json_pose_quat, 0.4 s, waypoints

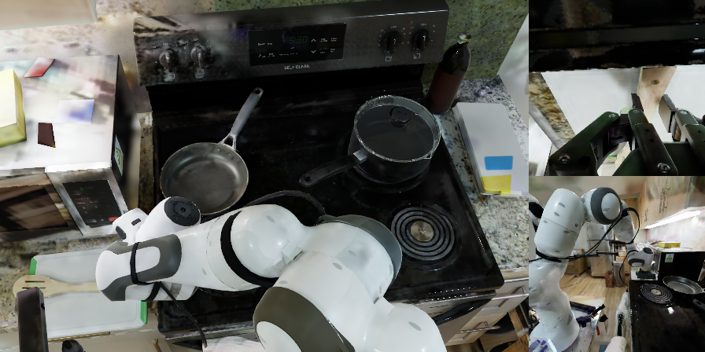R 477 466 -22, 5 49 -87, -99 11 0, 24. Camera -20 233 1068, 55 -10 -83, -16 -99 1
{"arm": {"position": [0.477, 0.466, -0.022], "rotation": [0.186, -0.646, 0.720, 0.170], "gripper": 0.024}}

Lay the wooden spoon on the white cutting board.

{"arm": {"position": [0.477, 0.466, -0.021], "rotation": [0.187, -0.644, 0.722, 0.169], "gripper": 0.045}}
